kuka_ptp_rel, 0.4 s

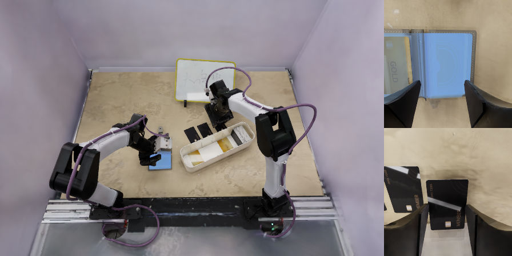R joints 25 117 86 -40 2 2, 389 -127 41, 29 11 -95, 39 -92 2, 53. L joints -18 85 43 -37 32 65, 217 166 33, -3 -56 -83, -100 -4 6, 63. Camera -159 13 957, 49 -1 -87, -1 -100 1

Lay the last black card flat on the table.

R: PTP_REL {A1 -0.06, A2 0.80, A3 -2.66, A4 3.67, A5 -0.09, A6 -0.18}
R: GRIP(48.7)
L: GRIP(63.8)
